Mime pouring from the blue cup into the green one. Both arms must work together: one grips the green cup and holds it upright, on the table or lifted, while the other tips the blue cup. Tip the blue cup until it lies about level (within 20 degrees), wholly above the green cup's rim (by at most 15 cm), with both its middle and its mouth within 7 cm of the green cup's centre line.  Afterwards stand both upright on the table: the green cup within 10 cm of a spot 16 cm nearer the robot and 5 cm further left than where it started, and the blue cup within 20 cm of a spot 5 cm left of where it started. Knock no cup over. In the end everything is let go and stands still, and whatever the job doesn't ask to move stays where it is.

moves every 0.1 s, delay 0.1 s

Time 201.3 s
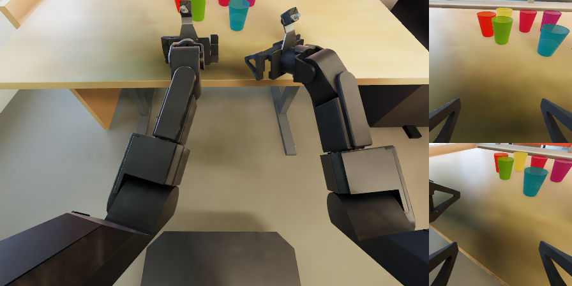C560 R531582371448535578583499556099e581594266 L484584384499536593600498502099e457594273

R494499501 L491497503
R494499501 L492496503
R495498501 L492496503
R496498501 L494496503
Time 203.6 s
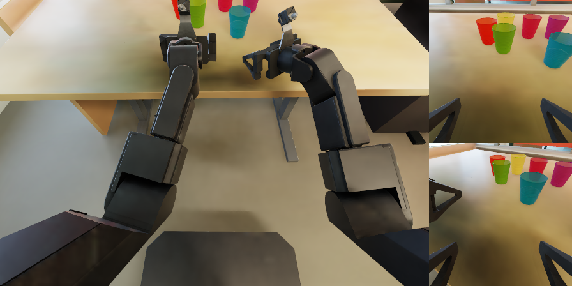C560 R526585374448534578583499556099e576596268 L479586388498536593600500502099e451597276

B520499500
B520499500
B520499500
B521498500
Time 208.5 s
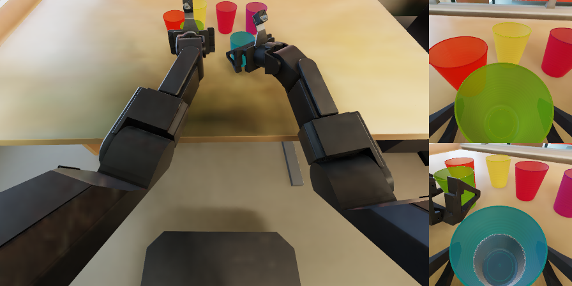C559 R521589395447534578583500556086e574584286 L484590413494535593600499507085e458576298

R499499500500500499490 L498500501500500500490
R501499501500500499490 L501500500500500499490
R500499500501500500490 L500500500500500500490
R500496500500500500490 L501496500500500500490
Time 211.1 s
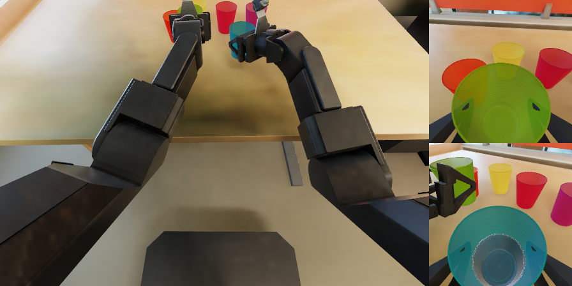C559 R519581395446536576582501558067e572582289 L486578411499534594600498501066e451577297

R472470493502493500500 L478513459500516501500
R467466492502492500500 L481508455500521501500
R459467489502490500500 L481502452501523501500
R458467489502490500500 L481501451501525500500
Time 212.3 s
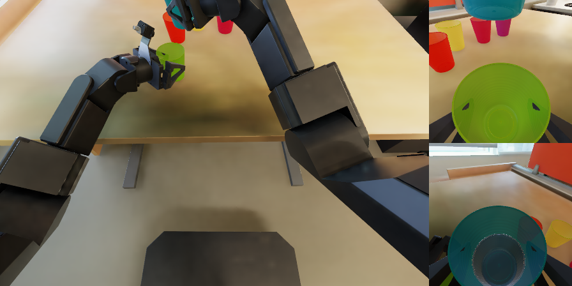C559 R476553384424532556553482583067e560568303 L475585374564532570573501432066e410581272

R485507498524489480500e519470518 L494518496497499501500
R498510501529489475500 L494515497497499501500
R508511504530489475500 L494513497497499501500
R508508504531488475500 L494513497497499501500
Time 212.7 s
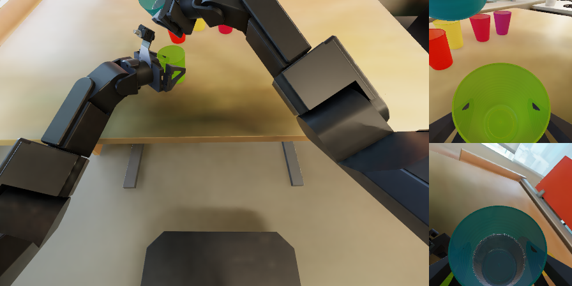C559 R470554382423532555527439574067e564557310 L475587373564532569573500432066e409582271

R506506503531487475500 L494512497
R505504501532487475500 L494512497
R506504501530488477500 L495510497
R507506501528489478500 L496506499
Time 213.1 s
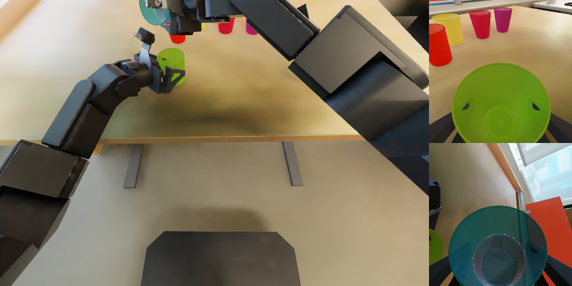C559 R469554382423533554489409540067e570545314 L474589373564534569574499432066e409582271

R508506502524491481500 L499501500
R507505502520492484500
R507504503514495488500
R508505503509497492500
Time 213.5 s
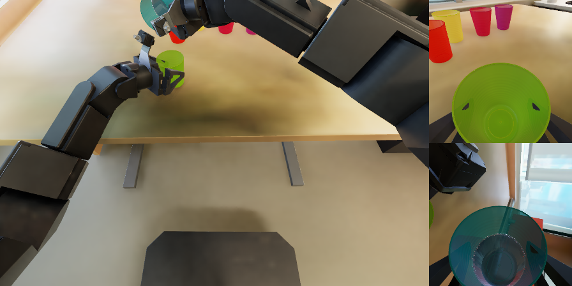C559 R469554382423534554466406511067e572537316 L474590373564534569574499433066e409582271

R508503504505499496500
R509505504502501497500
R508504505
R508504504
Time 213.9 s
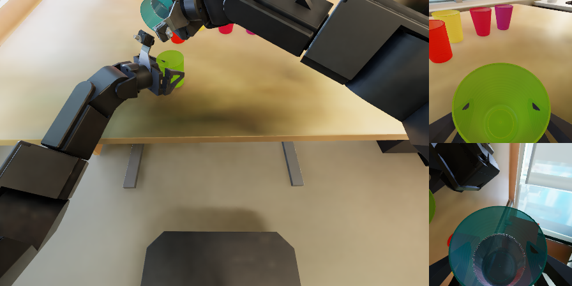C559 R469555381423534554463407506067e573535316 L474590373564534569574499433066e409582271

R508503505
R508503504
R507502504
R504502502
hold
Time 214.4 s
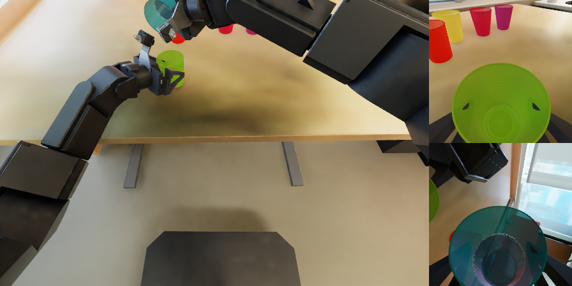C559 R471555382424534555462408506067e573535316 L474590373564534569574499433066e409582271

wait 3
R500500500496502503500
R500500501492503506500
R499500499484506512500
R499503500477510516500
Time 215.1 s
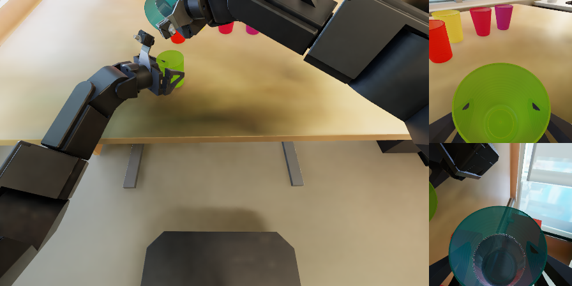C559 R472553383424534556470406516067e573538316 L474590373564534569574499433066e409582271

R497507498471512521500
R493506497467513524500
R493505497464514526500
R496504499463516528500
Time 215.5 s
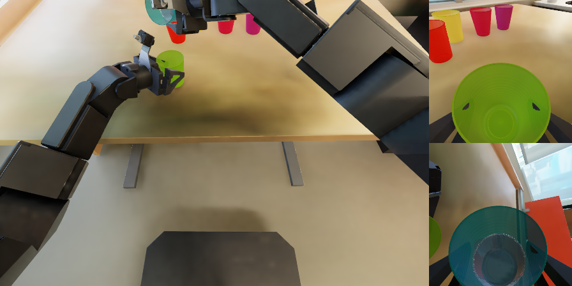C559 R472553383425535556505419558067e571549312 L474590373564534569574499433066e409582271

R508506504463516528500
R518509506463515527500
R535514515466518525500
R543519517469520524500
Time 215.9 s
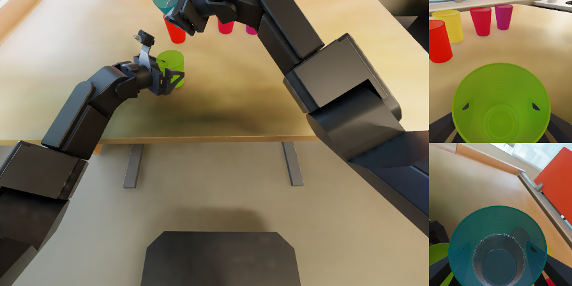C559 R481554386426534558546463581067e567562306 L474590373564534569574499433066e409582271

R547533516475520520500
R547541516482520517500
R543551513488517511500
R541556511494513505500
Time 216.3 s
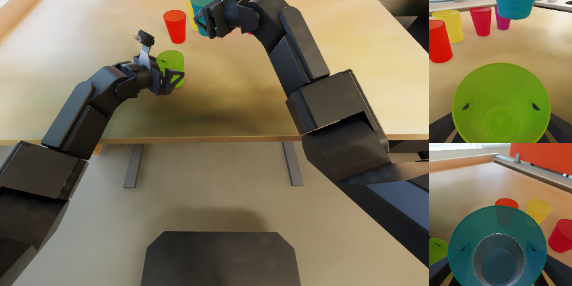C559 R498566393435532568571497570067e569573298 L474590373564534569574499433066e409582271

R530557507496508501500
R519559504495505500500
R507550500496503500500
R501543497497501500500
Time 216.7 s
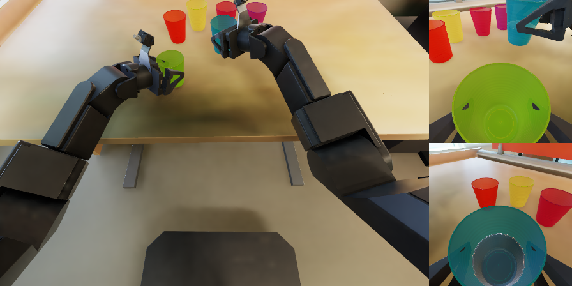C559 R507583397441532574578499563067e572578293 L474590373564534569574499433066e409582271

R499531496
R499522496497500500500
R499513496
R498511496
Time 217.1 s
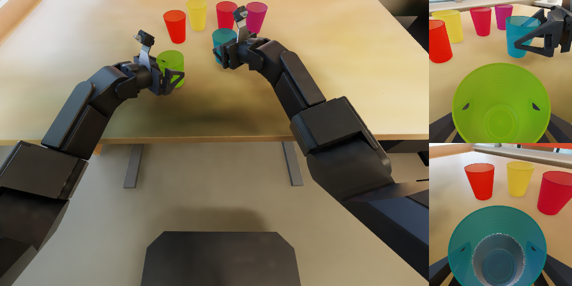C559 R508588397441533574578499563067e572579293 L474590373564534569574499433066e409582271

R498511495
R498510495
R498510495
R498510496
R498508496
R498504498
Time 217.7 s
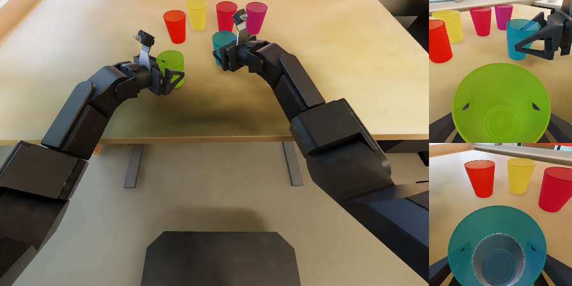C559 R508589396441533574578500563067e572580292 L474590373564534569574499433066e409582271

R499503498
R499504498
R499503499
R499503499
hold
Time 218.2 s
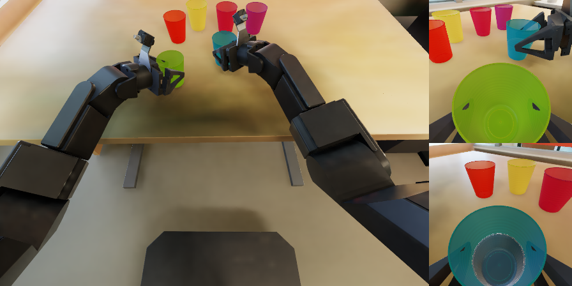C559 R508589396441533574578500563067e572580292 L474590373564534569574499433066e409582271

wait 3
R500501499499500500533 L499500500500500500534
R500500499499500500533 L500499500500500500534
R500497500500500500523 L499499500500500500524
R500493502501500500505 L499499499500500500505
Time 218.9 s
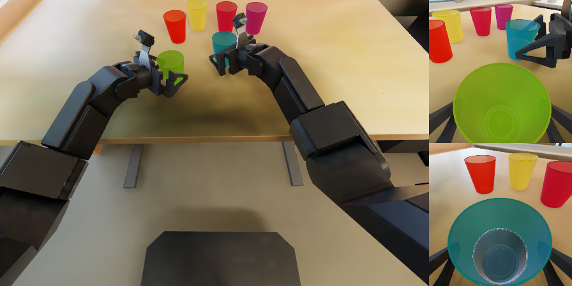C559 R508592395441535573578500563098e572581291 L474590373564534569574499433099e409582270

R504490498 L495497494
R508488493 L492494490
R515482486 L487491481
R523479483 L482488477
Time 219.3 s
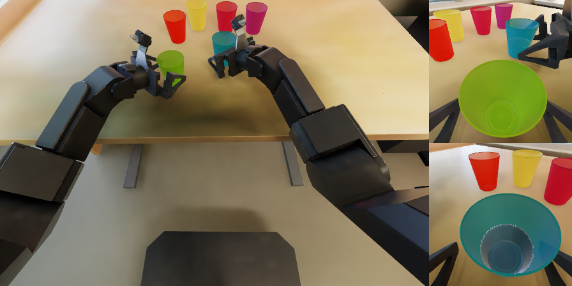C559 R508592391440537571577501564099e574583288 L471588370563535569574499432099e406581267

R528471481504501501500 L480482474
R526465479504501501500 L480476473
R523460480504500502500 L482473474
R522460481504500502500 L483473476
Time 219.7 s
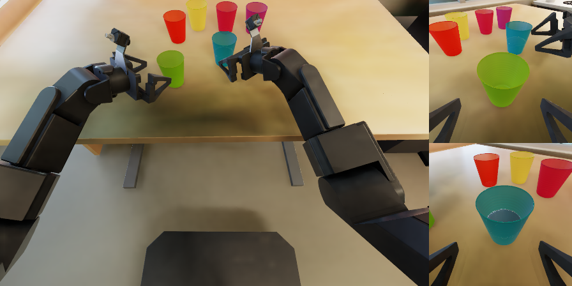C559 R516585381440537571577501564099e580587281 L462581360563536569574499433099e399579260

R519467488504501501500 L488479482
R514474491504501501500 L493484486
R508483497 L499492492
R506487500 L501497495
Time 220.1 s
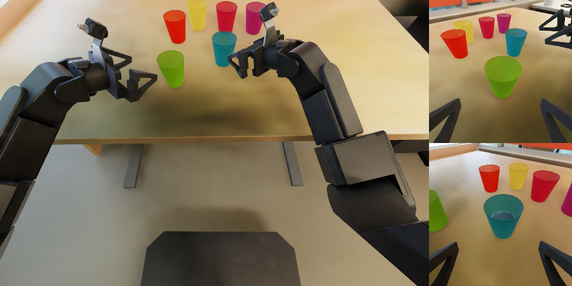C559 R520578377440535572577500564099e583588278 L458575356563535569574500433099e394577255

R506491502 L502500497
R506492502 L502500497
R506492503 L501500497
R506492503 L501500498
R504493502
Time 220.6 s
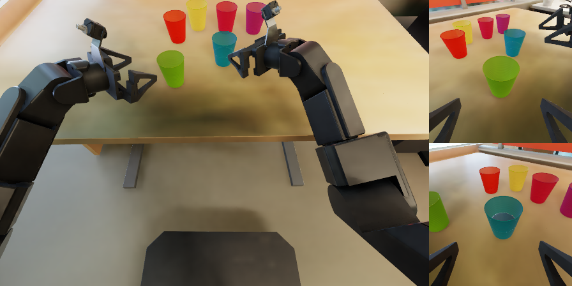C559 R521577377440535572577500564099e583588277 L458575355563535569574499432099e394577255

R501493502
R500495501
R501497501
R500497501
R500498501
R500498501
R500498501
R500498501
R500498501
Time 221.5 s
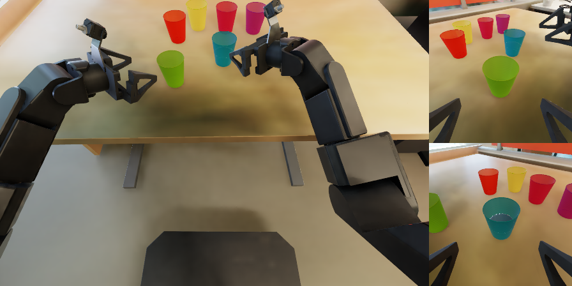C559 R522576377440534573577500563099e584588277 L458575355564535569574499432099e394577255

hold
hold
hold
hold
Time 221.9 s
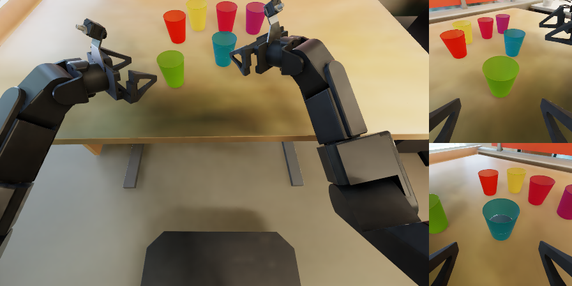C559 R522576377440534573577500563099e584588278 L458575355564535569574499432099e394577255

hold
hold
hold
hold
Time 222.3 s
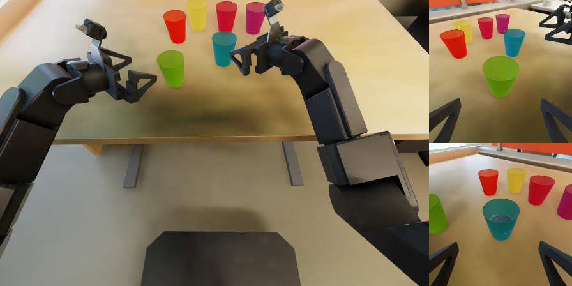C559 R522576377440534573577500563099e584588278 L458575355564535569574499432099e394577255

hold
hold
hold
hold
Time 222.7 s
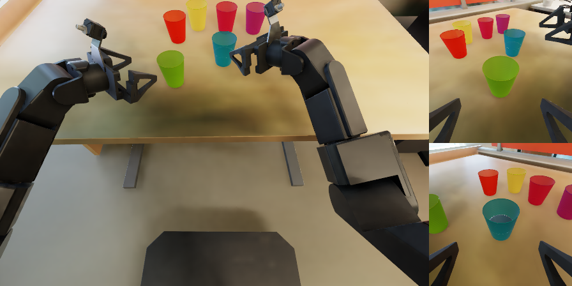C559 R522576377440534573577500563099e584588278 L458575355564535569574499432099e394577255

hold
hold
hold
hold
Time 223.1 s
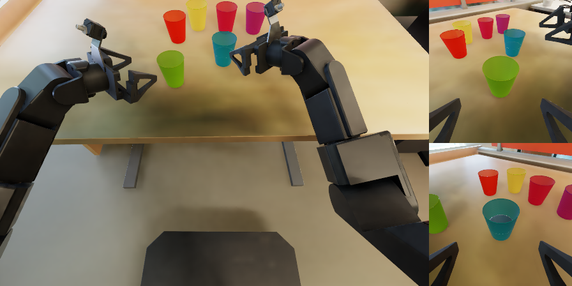C559 R522576377440534573577500563099e584588278 L458575355564535569574499432099e394577255

done
